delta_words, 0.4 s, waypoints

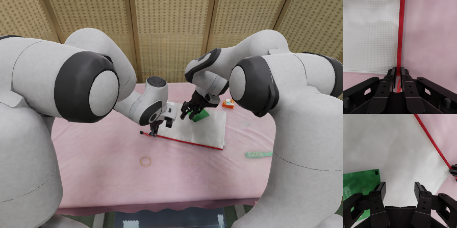R 101 755 633, -41 89 -21, -78 -46 -42, 50. L -58 767 537, -6 100 4, -18 2 -98, 8. Camera 795, 2 76 65, 100 -3 0

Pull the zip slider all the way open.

R right 0 close 1 L right 0 tipaway 0 close 7
